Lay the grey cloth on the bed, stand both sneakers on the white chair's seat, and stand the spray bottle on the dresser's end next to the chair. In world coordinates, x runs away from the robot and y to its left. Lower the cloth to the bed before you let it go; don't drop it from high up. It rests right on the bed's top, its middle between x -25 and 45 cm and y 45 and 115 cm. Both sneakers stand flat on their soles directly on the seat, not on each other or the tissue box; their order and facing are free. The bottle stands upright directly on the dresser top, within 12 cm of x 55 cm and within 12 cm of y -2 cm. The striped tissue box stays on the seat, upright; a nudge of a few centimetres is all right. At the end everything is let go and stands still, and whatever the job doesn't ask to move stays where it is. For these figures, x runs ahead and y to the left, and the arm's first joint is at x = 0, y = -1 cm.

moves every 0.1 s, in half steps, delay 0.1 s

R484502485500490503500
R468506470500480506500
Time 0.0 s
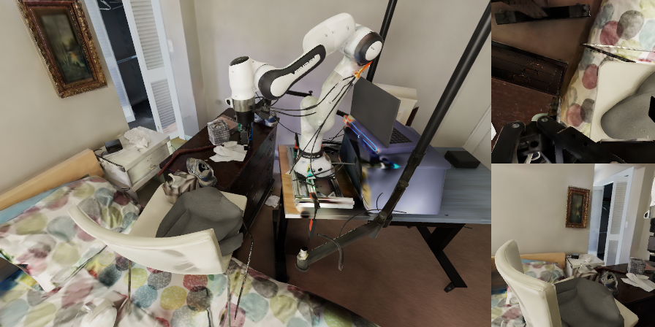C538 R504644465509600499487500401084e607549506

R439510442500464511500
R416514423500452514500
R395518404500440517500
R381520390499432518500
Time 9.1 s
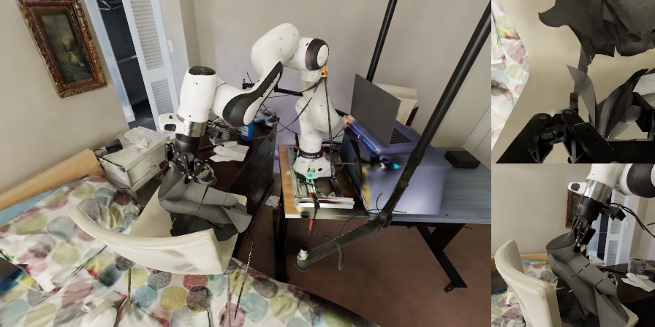C538 R447631397470595487586521453052e551556489

R497506494
R496502493
R497500492
R497500492
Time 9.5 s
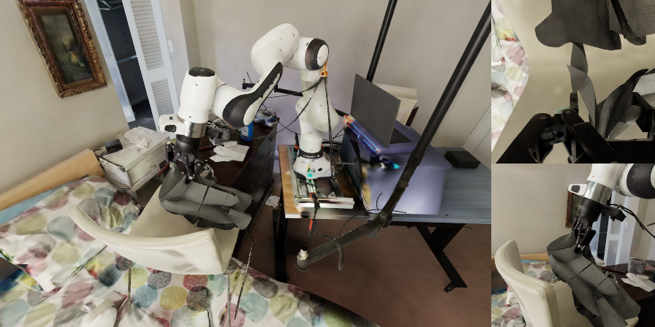C538 R447631397470595488586521453052e551556489

R497500492
R496500493
R496500493
R494500495
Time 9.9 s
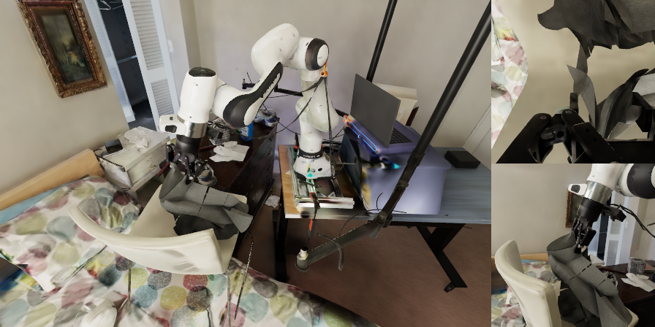C538 R448631397471595487586521453052e551556489

R494498495
R494498495
R494498495
R496498496
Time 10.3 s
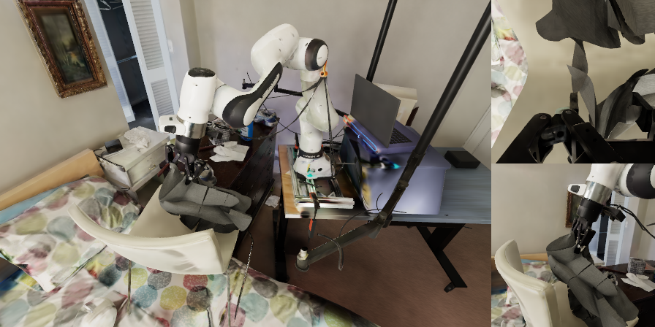C538 R447631396471595487586520453051e551557489

hold
hold
hold
hold
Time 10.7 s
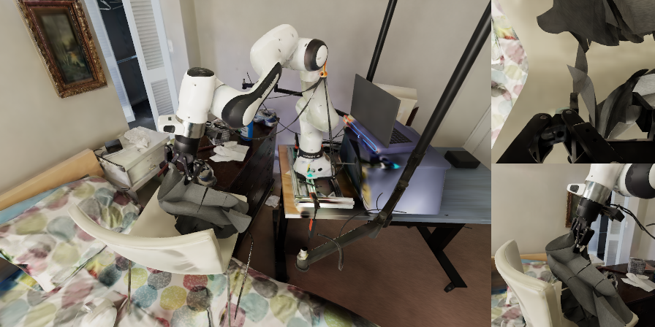C538 R447631396470595487586520453051e551557489

hold
hold
hold
hold
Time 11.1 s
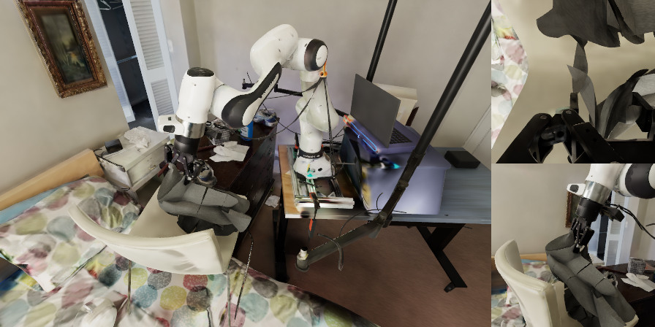C538 R447631396470595487586520453051e551557489

hold
hold
hold
hold
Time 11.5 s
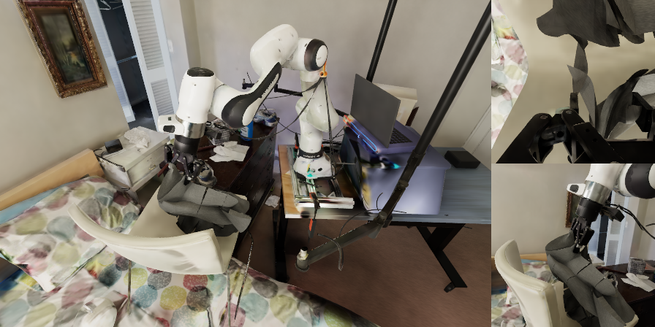C538 R447631396470595487586520453051e551557489

hold
hold
hold
hold
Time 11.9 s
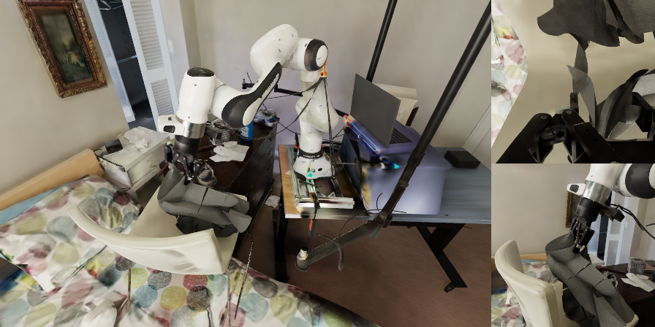C538 R447631396470595487586520453051e551557489

hold
hold
hold
hold
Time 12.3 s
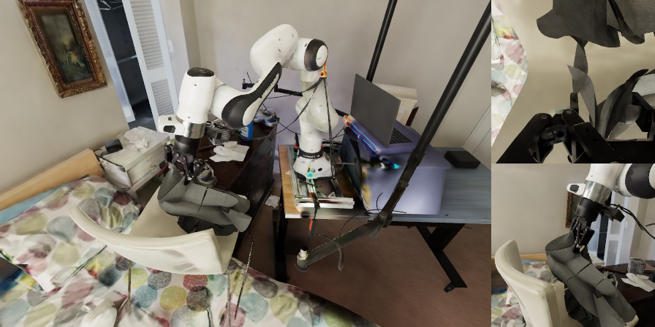C538 R447631396470595487586520453051e551557489

hold
hold
hold
hold
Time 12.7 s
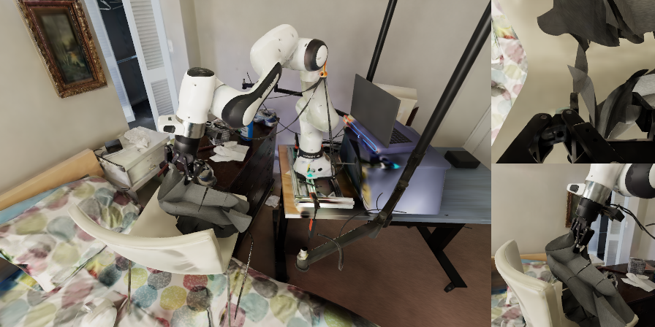C538 R447631396471595487586520453051e551557489

hold
hold
hold
hold
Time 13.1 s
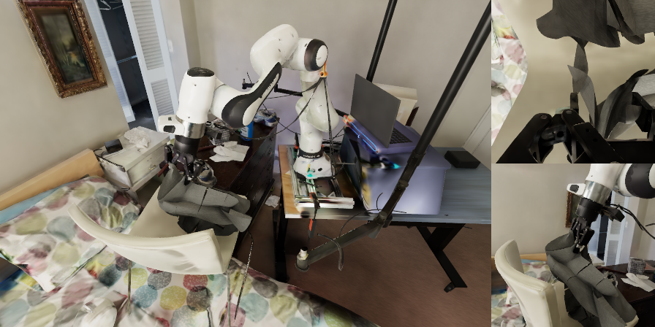C538 R447631396471595487586520453051e551557489

hold
R524500498501506499490
R549498494501510499490
R590496489504520496490
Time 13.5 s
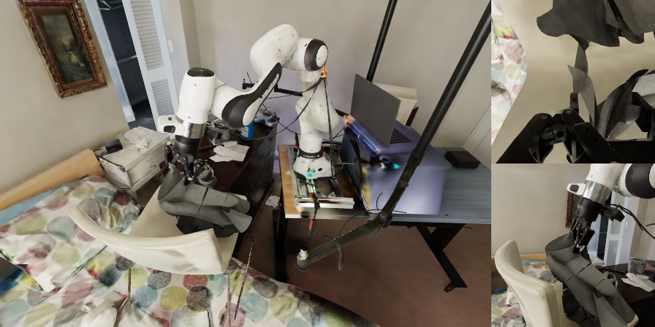C538 R448632395471595487586520453051e552556488

R626492489505530494490
R655486493510536493490
R670484498511540494490
R673486501511542494490
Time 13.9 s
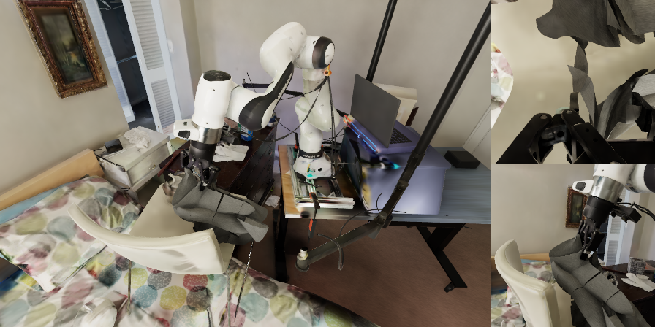C538 R467631389475596491580516442051e558554488

R667492504513544495490
R659512504513548493490
R650528499513550493490
R638556490508546494490
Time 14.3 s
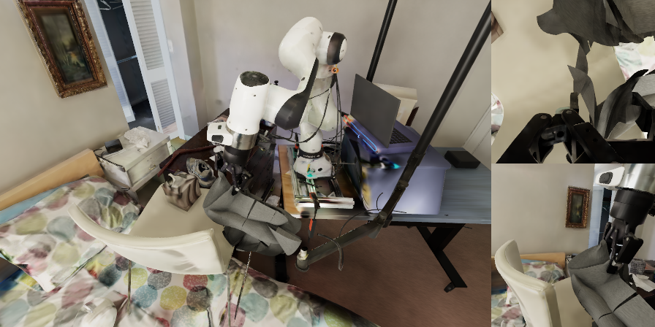C538 R493632385479598500567514427051e566551488

R628576481507542496490
R611604476504536496490
R594622468501532499490
R567642459497528500490
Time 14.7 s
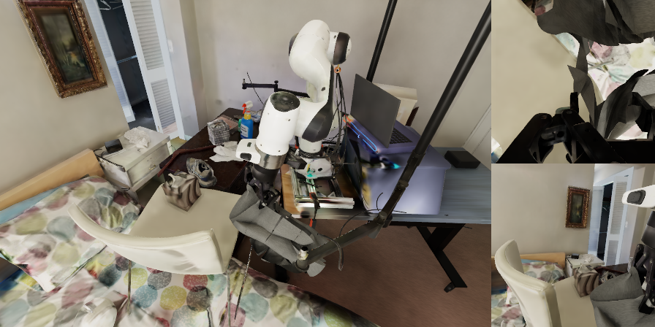C538 R515649380485599505553512416051e566553484

R550654453497526500490
R540660449497524500490
R538660445496524502490
R538660442494524500490
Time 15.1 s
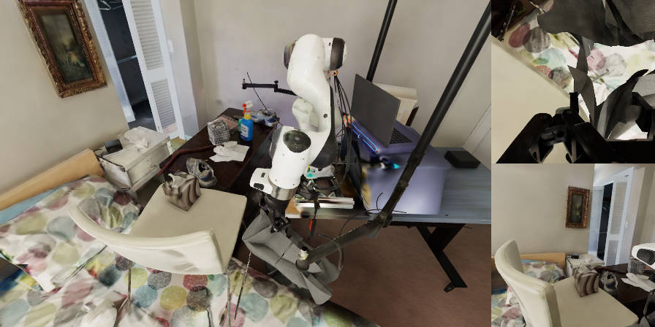C538 R522670374487599505545511411051e561558477

R538660442494524500490
R537660444494522503490
R532660443493518504490
R531664438492516509490
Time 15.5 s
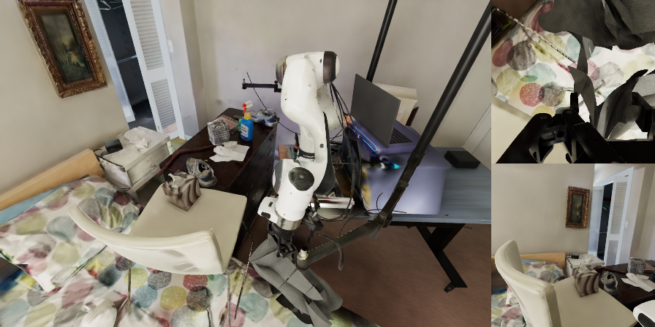C538 R530698368488599504535508407051e554569463

R529666437490514510490
R528670438490512510490
R528672438490512510490
R522672441489512512490
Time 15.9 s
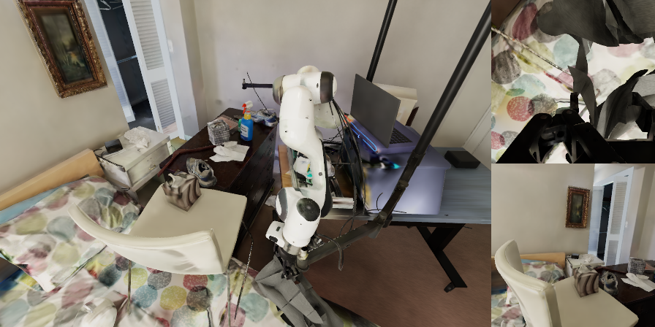C538 R535721363486599501530506405051e552582452

R517674444489512512490
R507660452490510510490
R499648458492508509490
R489634465492508509490
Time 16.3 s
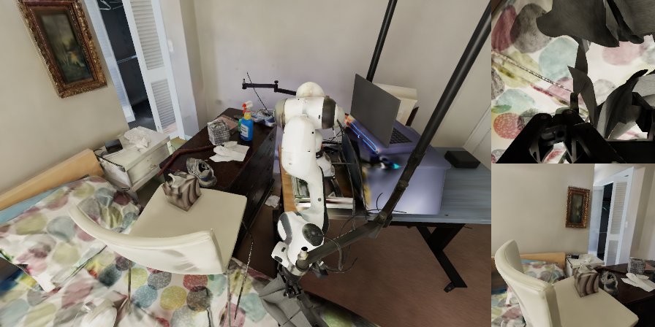C538 R537747358482598499525503403051e554600441

R482624472493508507490
R477624481493508507490
R474626489495508506490
R472630495496508507490
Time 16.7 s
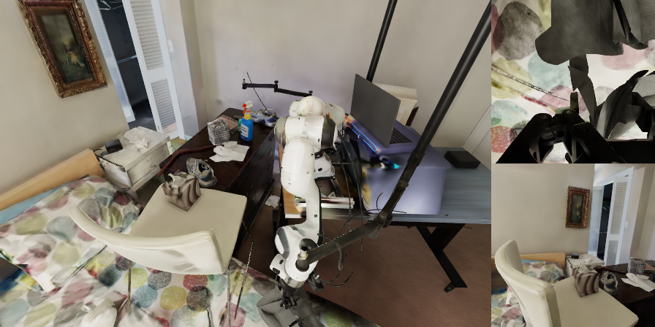C538 R535761356481598497522501403051e554613436

R470632499497508506490
R473632502497506506490
R480632503499506504490
R490614502497506503490
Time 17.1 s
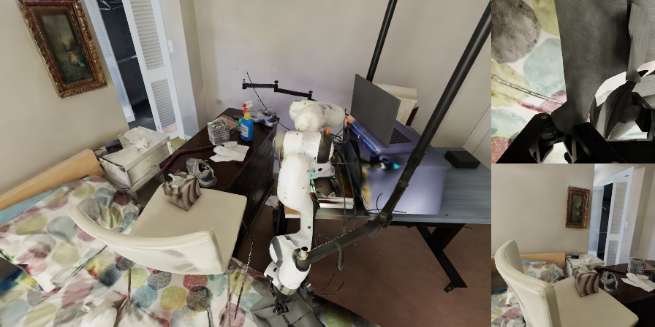C538 R529777358479598497519502402051e554627435

R497592497497506503490
R503564494
R508542494
R514530497
